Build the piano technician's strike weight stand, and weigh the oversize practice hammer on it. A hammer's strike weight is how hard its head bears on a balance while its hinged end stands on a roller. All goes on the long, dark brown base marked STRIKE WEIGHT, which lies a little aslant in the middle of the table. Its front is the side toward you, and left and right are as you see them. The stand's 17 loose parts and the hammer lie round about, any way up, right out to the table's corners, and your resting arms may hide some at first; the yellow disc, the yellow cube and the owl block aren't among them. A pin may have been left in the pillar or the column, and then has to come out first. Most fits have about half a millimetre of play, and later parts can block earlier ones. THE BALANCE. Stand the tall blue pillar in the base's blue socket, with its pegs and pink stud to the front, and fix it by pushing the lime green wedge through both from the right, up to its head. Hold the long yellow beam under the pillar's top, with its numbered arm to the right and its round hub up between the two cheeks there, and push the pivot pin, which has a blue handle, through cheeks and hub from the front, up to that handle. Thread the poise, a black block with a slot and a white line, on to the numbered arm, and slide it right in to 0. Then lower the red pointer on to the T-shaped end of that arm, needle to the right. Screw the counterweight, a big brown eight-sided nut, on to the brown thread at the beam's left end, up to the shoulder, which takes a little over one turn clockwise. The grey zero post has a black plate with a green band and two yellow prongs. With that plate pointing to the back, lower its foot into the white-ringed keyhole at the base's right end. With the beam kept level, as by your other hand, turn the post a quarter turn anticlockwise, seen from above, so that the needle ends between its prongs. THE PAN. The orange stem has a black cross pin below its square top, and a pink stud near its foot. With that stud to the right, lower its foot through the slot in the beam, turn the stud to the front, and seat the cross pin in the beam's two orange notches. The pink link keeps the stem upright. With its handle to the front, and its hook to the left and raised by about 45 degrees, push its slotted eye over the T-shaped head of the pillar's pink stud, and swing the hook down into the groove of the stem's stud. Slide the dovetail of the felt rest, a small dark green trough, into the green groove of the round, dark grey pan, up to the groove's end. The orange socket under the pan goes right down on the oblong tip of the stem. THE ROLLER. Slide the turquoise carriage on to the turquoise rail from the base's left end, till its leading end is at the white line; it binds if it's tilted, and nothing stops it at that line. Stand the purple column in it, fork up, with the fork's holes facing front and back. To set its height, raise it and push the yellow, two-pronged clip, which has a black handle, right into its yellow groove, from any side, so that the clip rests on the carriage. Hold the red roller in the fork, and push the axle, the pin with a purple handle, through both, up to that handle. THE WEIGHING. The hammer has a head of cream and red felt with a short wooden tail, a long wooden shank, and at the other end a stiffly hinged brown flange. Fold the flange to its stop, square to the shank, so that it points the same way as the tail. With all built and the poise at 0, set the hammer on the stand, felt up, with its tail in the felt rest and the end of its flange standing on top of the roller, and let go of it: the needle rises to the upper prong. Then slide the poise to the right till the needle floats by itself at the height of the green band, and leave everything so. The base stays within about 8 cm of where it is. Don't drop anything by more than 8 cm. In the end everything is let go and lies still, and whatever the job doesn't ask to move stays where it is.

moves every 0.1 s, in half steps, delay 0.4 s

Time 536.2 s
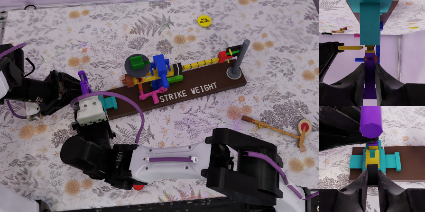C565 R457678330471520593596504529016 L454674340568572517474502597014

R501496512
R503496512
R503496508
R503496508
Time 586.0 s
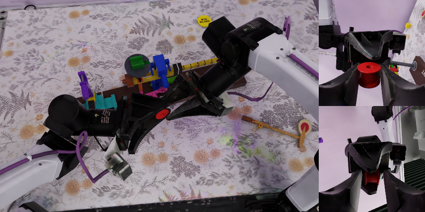C565 R503645312428555458542485410036 L506641314599490492508598483029

hold
hold
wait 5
L500504498
hold
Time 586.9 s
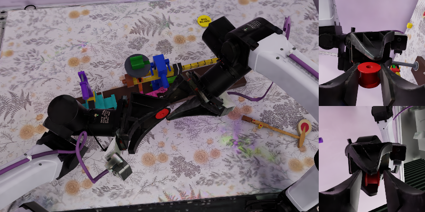C565 R503645312428555458542485410036 L506640314599490492509598484029

R511490509502502500500
R525482516
R525482514
R536476521
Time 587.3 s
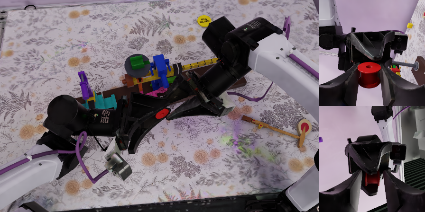C565 R503645312428554457542485410036 L506640314599490492509598485029

R546474522
R546474520502498498500
R543478516 L500504500
R530488499 L500504500
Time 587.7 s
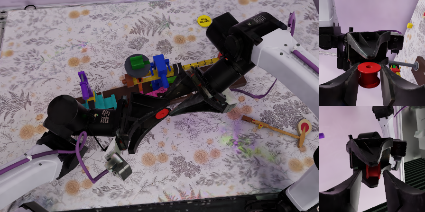C565 R505643314427554458541486410036 L506640314599490492509598484029

R519496494 L500504500
R513502493 L500504500
R510504495 L500504500
R510504497 L500504500
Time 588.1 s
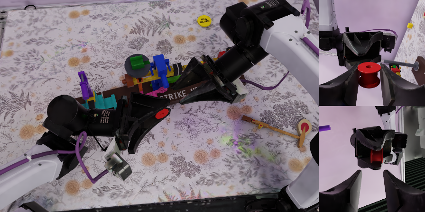C565 R510639318426554460540488409036 L506640314599489492509598485029

R508504499 L500504500
R508504499 L500504500
R508504499
R506504497
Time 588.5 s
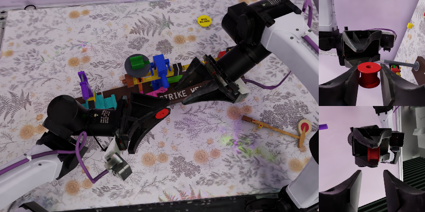C565 R511638317426553458542487410036 L506640314599489492509598485029

R504502496
R503502494
R503500494
R503500494
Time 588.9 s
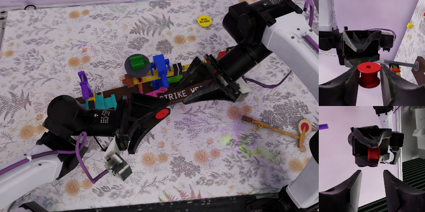C565 R512638318427554459542489410036 L506640314599490492509598484029

R503498494
R503498494
R503498494
R503498494
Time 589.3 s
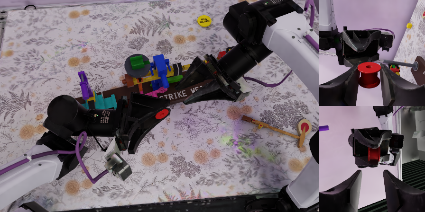C565 R512639318427555459542489410036 L506640314599490492509598484029

R503498494
R516488503510500505500 L490490517496494502490
R529478513523500510500 L479482534490486501490
R527456530553492513500 L454466566478472502490
R518436542581482515500 L432446592470460501490
R504434528606460509500 L410434611464450501490
R497456516614446500500 L400434616458444498490
R496496502614434486500 L389450605450442496490
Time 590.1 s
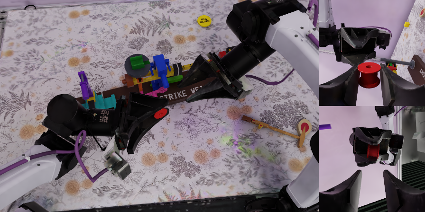C565 R514638320426556463541494409036 L504641316599491495508598480029

R497526492611426475500 L381464598446442495490
R503546488607416465500 L366468585445438491490
R511554491606412459500 L355464576445436487490
R516558501604406455500 L343466557445432481490
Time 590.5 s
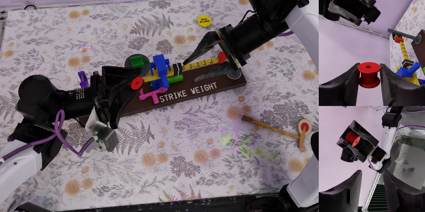C565 R515628326426565483553540425036 L490633332598493521514594468029

R519562508600404452500 L334466544446428477490
R503552538606408457500 L328472521446426471490
R484540567612410461500 L325472505449424467490
R456522595619414470500 L325476481451420464490
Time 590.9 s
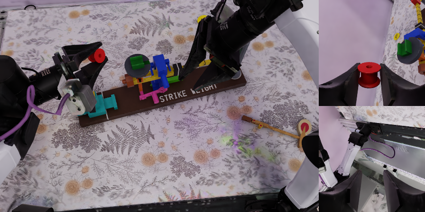C565 R515631323441581493580556478036 L467630346585499553531582452029

R429506620624418481500 L326478465451418460490
R406488630621428492500 L335484440456414454490
R396470632614438500500 L338488420458412452490
R393454621606448507500 L355498395462408449490
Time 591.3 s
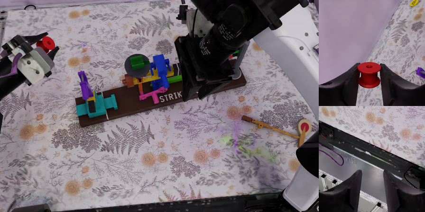C565 R517639322462592504586534538036 L438628350558508581560563451029

R392444611597456512500 L368500378468406447490
R393440599591464514500 L397506371474408448490
R392432589587468516500 L419510369480412450490
R391426581585472517500 L448514387486424457490
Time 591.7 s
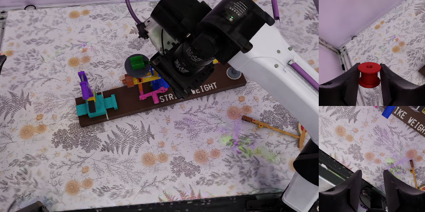C565 R511643330470592526565500576036 L410628340519520596589538474029

R389420573583474519500 L462514400489434463490
R392420565581478519500 L478512430494452473490
R392418561578480521500 L484508448498466482490
R393416553577482521500 L488496473501480490490
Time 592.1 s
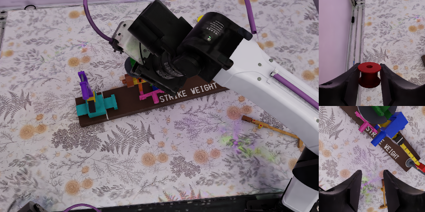C565 R502643337468585543544474586036 L392632320480534592598514517029

R394414547574484522500 L493490489502490496490
R396414539574488522500 L494486499
R397418533572490522500 L494484503
R399422525570492522500 L492482503503500506490
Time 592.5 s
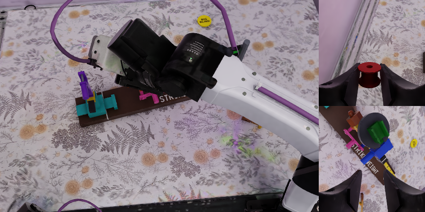C565 R493641340465575556528451583036 L389637308463543582591500541029

R402424520568494524500 L492480505503500506490
R403430512566498522500 L492480505503500506490
R405434504566500522500 L492480503503500506490
R405440488571502520500 L494478503505500508490
